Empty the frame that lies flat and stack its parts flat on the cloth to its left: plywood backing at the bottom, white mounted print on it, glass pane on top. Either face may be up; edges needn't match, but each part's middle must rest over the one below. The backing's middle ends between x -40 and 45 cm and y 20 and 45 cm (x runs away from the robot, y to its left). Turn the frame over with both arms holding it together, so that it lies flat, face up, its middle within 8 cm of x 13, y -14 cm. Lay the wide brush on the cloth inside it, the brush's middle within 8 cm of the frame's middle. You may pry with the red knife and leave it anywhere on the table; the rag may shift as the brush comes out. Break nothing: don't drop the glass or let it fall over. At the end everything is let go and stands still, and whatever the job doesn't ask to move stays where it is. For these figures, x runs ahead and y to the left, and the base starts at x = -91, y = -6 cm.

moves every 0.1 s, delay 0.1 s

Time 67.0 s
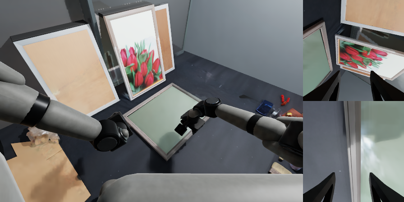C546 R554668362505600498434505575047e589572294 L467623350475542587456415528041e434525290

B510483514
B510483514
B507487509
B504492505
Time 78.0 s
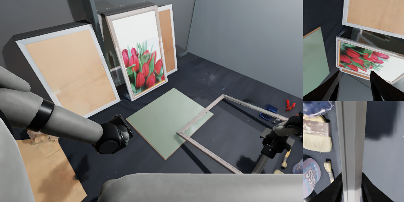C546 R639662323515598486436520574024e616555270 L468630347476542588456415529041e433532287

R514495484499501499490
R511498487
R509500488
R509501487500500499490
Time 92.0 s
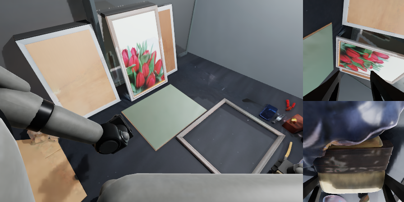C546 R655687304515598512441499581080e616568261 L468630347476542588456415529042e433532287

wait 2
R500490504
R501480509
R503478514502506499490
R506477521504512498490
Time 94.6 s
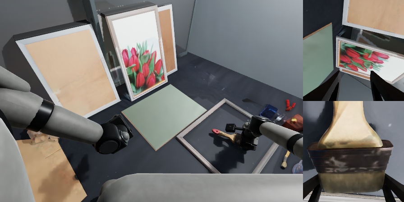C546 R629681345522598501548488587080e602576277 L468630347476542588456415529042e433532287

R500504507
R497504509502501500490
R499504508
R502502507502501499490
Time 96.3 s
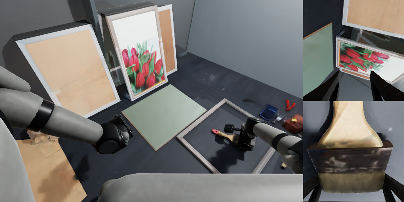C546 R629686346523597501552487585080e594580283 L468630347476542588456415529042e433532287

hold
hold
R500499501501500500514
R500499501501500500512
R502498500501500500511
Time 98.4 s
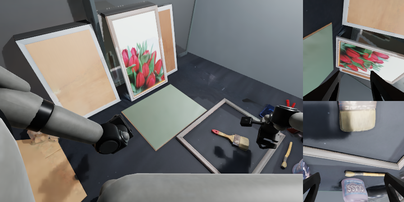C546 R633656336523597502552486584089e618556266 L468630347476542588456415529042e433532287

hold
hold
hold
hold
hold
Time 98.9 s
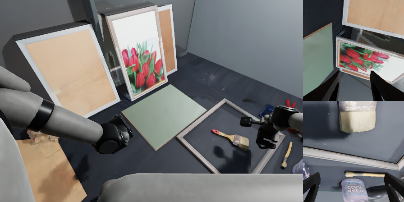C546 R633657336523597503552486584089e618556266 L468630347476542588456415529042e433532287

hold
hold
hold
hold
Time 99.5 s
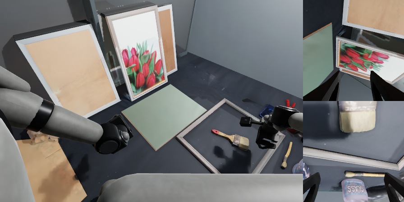C546 R633657336523597503552486584089e618556266 L468630347476542588456415529042e433532287

done
